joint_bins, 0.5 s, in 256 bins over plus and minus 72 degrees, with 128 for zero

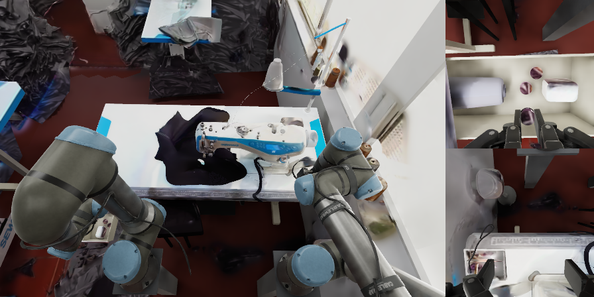R joints -74 -58 -133 -78 89 -164, 289 -359 193, -1 0 -100, 0 100 0, 88. L joints -16 -97 -152 -18 90 163, 213 547 -39, 0 1 -100, -100 0 0, 20. Camera -128 -1 1083, 54 -1 -84, 1 -100 2

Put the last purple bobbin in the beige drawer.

128 128 128 128 128 128 255 128 113 127 144 128 128 98
